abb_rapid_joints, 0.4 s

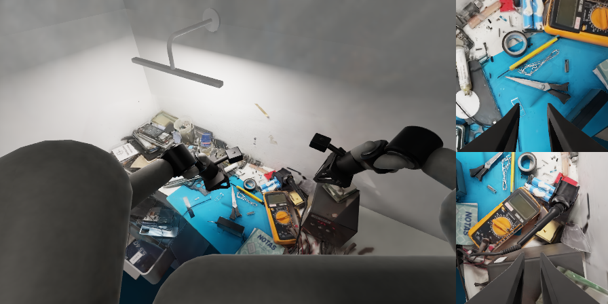R joints 6 73 3 -144 32 58 -37, 433 -204 202, 26 39 -88, 82 -57 -1, 16. L joints -13 46 -36 -123 1 49 -44, 464 71 131, 18 -49 -85, -94 -34 0, 28. Torso joints 720. Base. Camera 65 61 680, 70 0 -71, 1 -100 0
T_ROB_R: MoveAbsJ [6.4,73.2,2.7,-143.8,32.2,58.4,-37.2], vmax, fine, tool0;
T_ROB_R: g_MoveTo 15.6;
T_ROB_L: MoveAbsJ [-12.8,46.4,-36.0,-122.6,1.0,49.1,-43.6], vmax, fine, tool0;
T_ROB_L: g_MoveTo 28.2;
Set_torso [720.0];
Set_base [0.0,0.0,0.0];

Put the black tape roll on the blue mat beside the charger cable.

T_ROB_R: g_MoveTo 16.7;
T_ROB_L: MoveAbsJ [-18.6,33.3,-40.9,-107.2,-6.2,49.4,-46.3], vmax, fine, tool0;
T_ROB_L: g_MoveTo 28.5;
